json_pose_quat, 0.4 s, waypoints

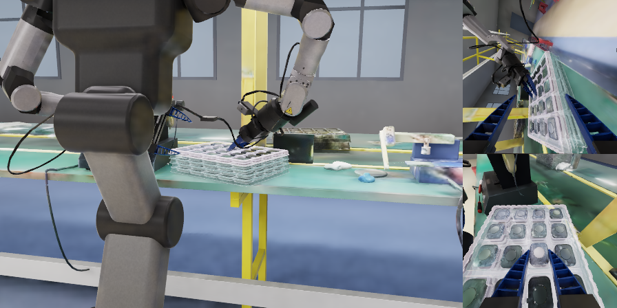R 334 -210 79, 35 72 -59, 90 -44 0, 39. L 214 -63 130, 5 -96 -29, -39 25 -89, 102. Camera -1062 -526 328, 96 23 -18, 23 -97 0
{"right": {"position": [0.334, -0.210, 0.079], "rotation": [0.239, -0.756, -0.475, -0.383], "gripper": 0.039}, "left": {"position": [0.214, -0.063, 0.130], "rotation": [0.098, 0.175, -0.783, 0.588], "gripper": 0.102}}

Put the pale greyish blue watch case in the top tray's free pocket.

{"right": {"position": [0.334, -0.211, 0.083], "rotation": [0.241, -0.752, -0.477, -0.386], "gripper": 0.054}, "left": {"position": [0.214, -0.064, 0.130], "rotation": [0.097, 0.175, -0.783, 0.588]}}
